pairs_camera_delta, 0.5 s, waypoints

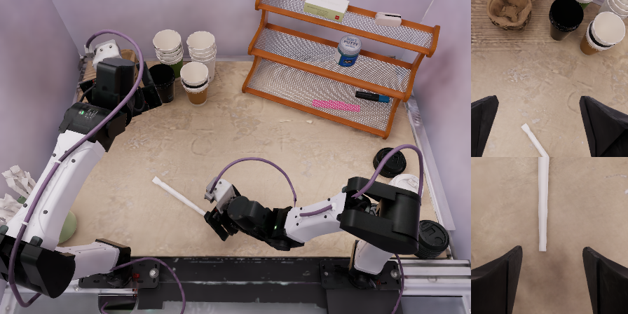R -47 153 971, -68 -18 71, 59 -71 39, 61. L -246 -135 847, -18 -46 87, 94 -33 2, 86. Camera 971, 0 -48 -88

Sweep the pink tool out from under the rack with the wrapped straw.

R: position x=-4 y=-4 z=-4 rotation rx=+0.6 ry=-0.7 rz=+0.3 grip=-1
